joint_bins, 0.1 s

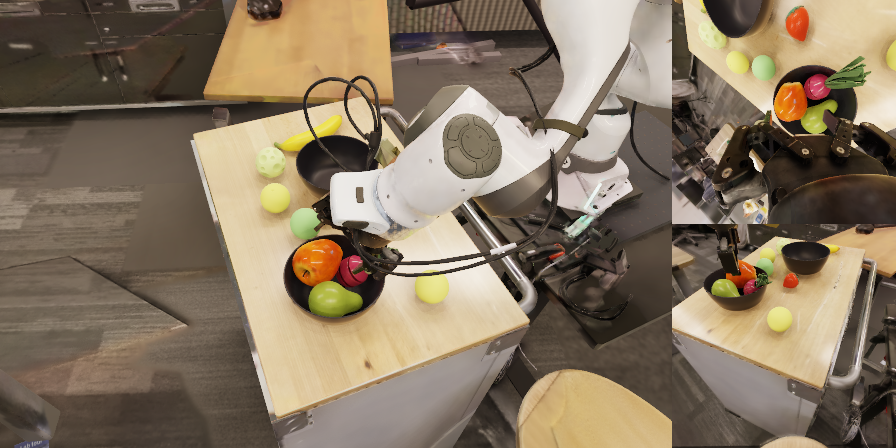R joints 29 20 -11 -103 -32 126 8, 661 121 118, 26 -43 -87, -41 76 -50, 87. Camera 843 557 728, -25 -60 -76, -92 38 0

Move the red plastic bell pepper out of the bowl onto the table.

125 129 128 125 126 136 122 254
